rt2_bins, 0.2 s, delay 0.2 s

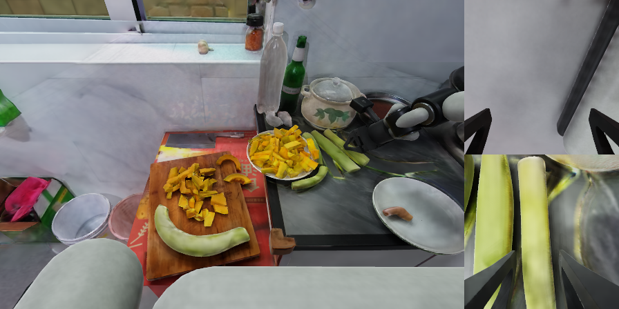R 565 -297 39, 46 24 -86, 45 -90 -1, 38. L 61 380 -385, 0 0 -100, 25 -97 0, 89. Base. Camera 64 61 508, 70 0 -71, 0 -100 0

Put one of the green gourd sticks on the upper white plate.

0 129 129 125 128 128 128 145 128 128 128 128 128 128 3 128 128 128
